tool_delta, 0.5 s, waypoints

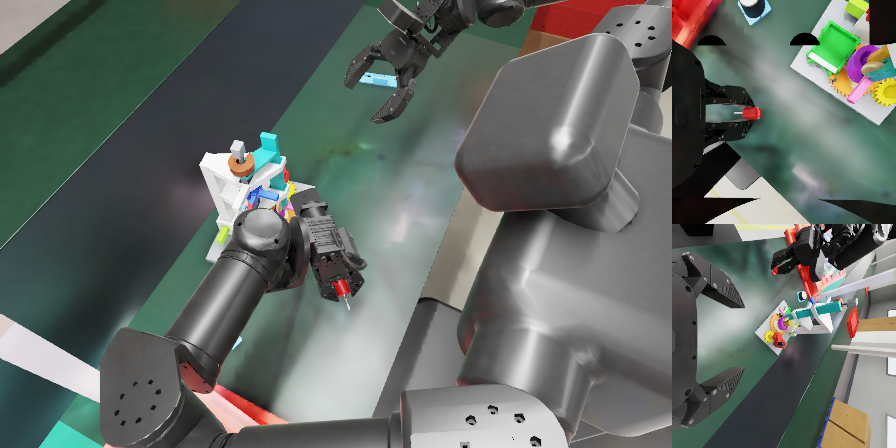R 40 696 702, -63 71 -32, -45 0 89, 108. L 13 823 356, 12 99 -1, 94 -11 32, 25. Camera 886, 0 85 52, 100 0 0

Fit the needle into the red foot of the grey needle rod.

R500500500500500500501 L527479487509540493475
